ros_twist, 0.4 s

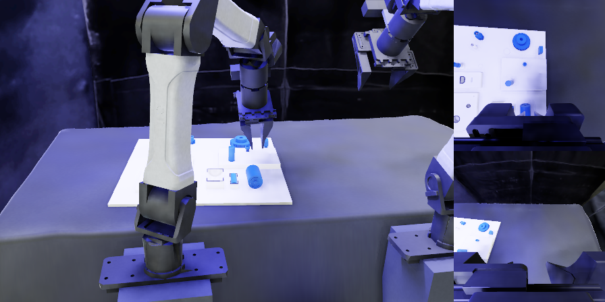R 330 -249 209, 70 0 -71, -1 -100 -1, 74. L 301 35 91, 39 -12 -91, -11 -99 8, 20. Camera -576 231 441, 92 -13 -38, -14 -99 0

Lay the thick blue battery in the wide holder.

right_twist: {linear: {x: 0.000, y: 0.000, z: 0.000}, angular: {x: 0.00, y: 0.00, z: 0.00}}
right_gripper: {position: 0.074}
left_twist: {linear: {x: -0.005, y: -0.010, z: -0.022}, angular: {x: 0.03, y: 0.04, z: 0.03}}
left_gripper: {position: 0.021}
